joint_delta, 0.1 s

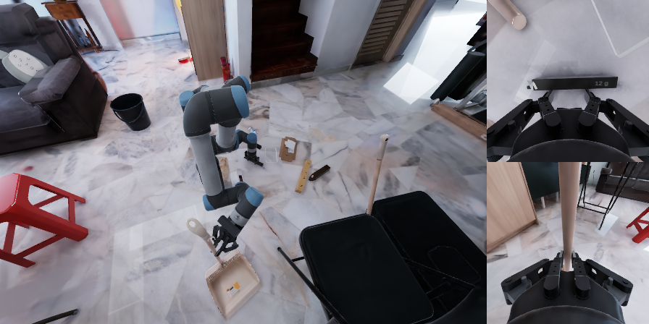R joints -273 -63 127 -188 -136 41, -76 -793 427, -75 -35 -56, -47 88 8, 17. L joints -239 -25 113 -178 -90 -93, 376 -112 26, 1 -1 -100, 56 -83 1, 66. Camera -18 -997 1227, 21 59 -78, 93 -36 -2

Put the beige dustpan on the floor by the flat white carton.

R499488500507500498484 L527504488515501620499
